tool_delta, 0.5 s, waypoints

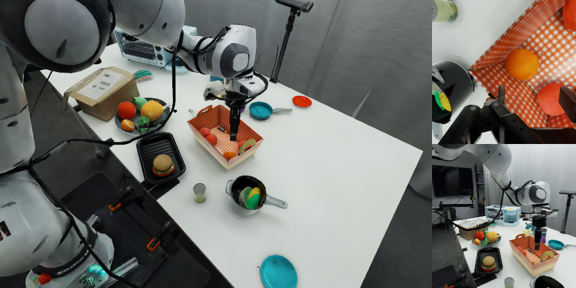R 63 566 539, -3 96 -29, 10 29 95, 65. Camera 698, 0 75 66, 100 0 0

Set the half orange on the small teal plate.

R507502594498499501499
